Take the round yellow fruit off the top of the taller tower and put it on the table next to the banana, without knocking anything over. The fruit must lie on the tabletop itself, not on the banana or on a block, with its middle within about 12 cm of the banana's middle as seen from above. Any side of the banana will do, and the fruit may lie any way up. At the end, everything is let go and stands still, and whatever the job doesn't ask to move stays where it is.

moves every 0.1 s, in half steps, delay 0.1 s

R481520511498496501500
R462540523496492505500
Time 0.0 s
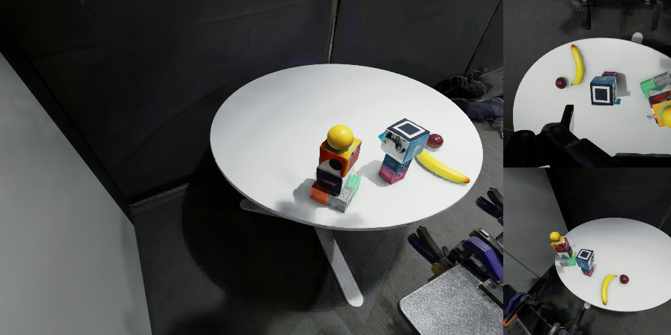C546 R586523349526596512412529461084e643457247

R443560534496490508500
R451552528495490506500
R448556530493490507500
R443558531493488507500
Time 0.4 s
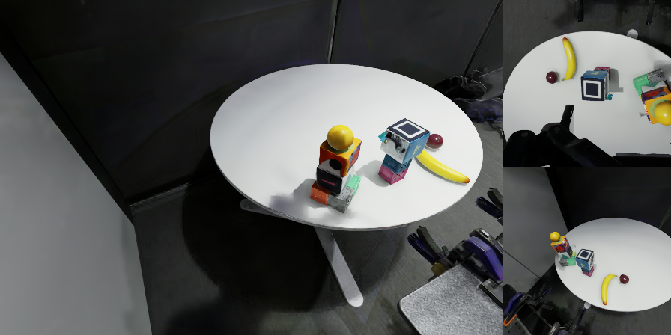C546 R580531353523597511413526457084e641456252

R436564534493488510500
R449550525493490507500
R449554525493488507500
R446556527493486510500
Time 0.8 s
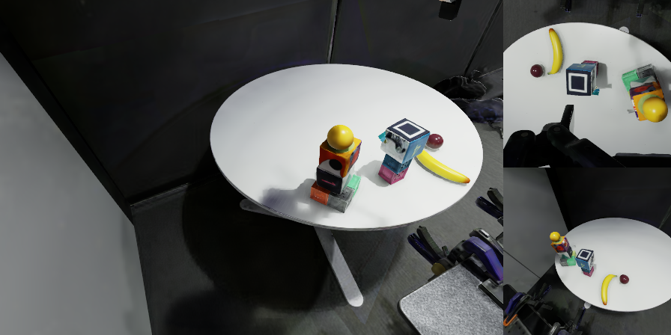C546 R573540357520597510415523453084e637454260

R439562532494486512500
R452548525494488509500
R452554525493488507500
R447558526493486510500
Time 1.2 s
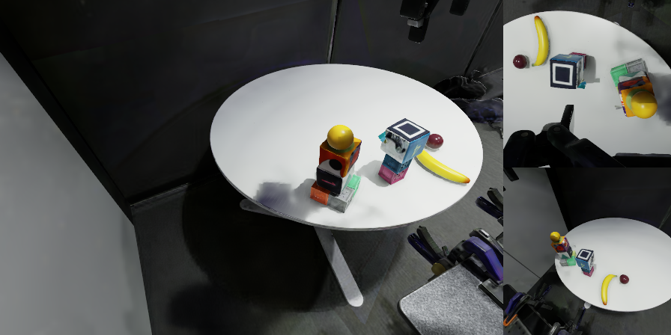C546 R567548361516598509416518448084e634453267

R440566529493486510500
R450552524494488509500
R450556526491488509500
R448560528493488510500
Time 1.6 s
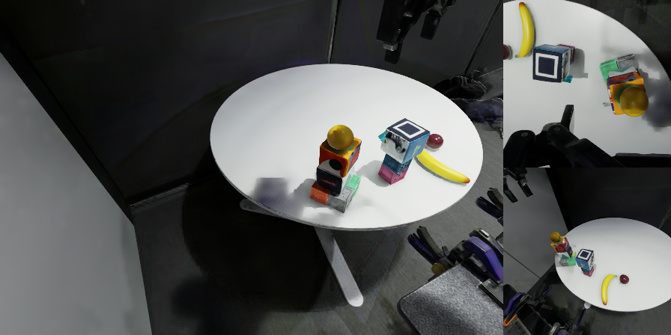C546 R561558364513599507419514444084e630453275

R443568531493486510500
R453554524494488509500
R453560524493488510500
R453564527493488510500
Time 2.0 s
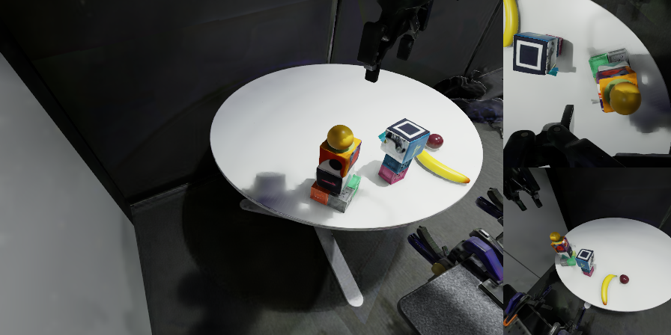C546 R555568367509599505421510439084e626454284

R453568527493486510500
R460558524494490509500
R464554521494490509500
R470546519496490508500
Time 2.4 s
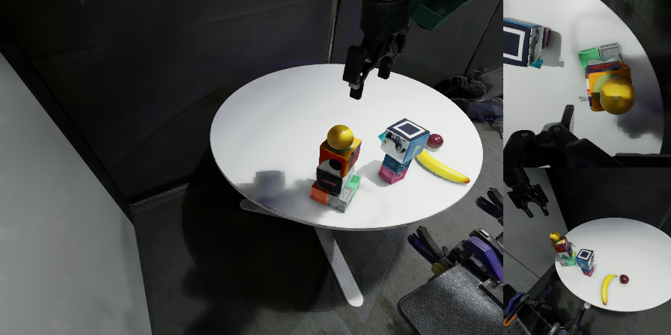C546 R550578369505600503424506435084e622456291

R474538519496492508500
R478532518496492505500
R481526518496494505500
R483520517496494505500
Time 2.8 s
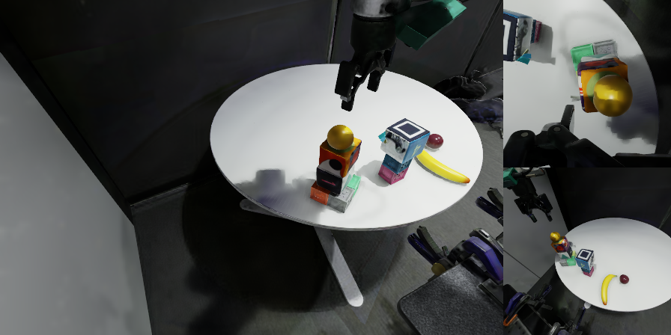C546 R548584370504600501426503433084e620458296

R486518518499494506500
R487516517499494506500
R489516515499496506500
R490516517499496506500
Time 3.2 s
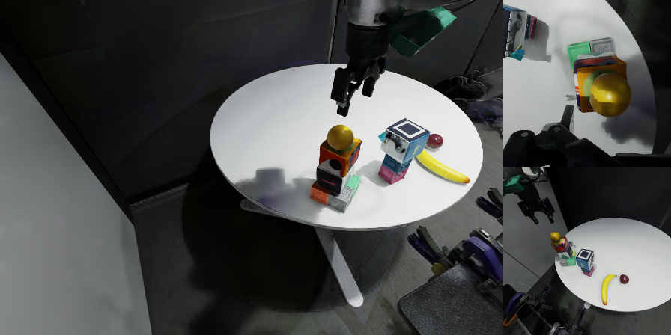C546 R547587371502600500427502432084e619459299

R492510516
R493504515
R495500514
R494496512
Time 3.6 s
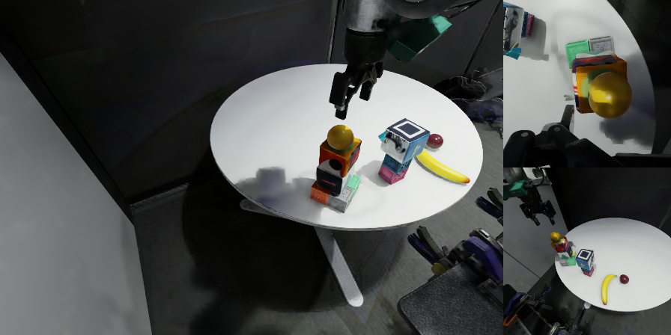C546 R546589372501600500427501431084e618460300

R495496511
R496498505
hold
hold
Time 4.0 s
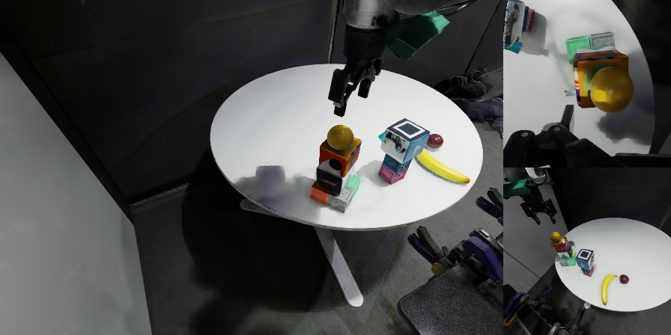C546 R546588373500600500428500431084e618460301

hold
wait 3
R495530504
R490558507
R489580508
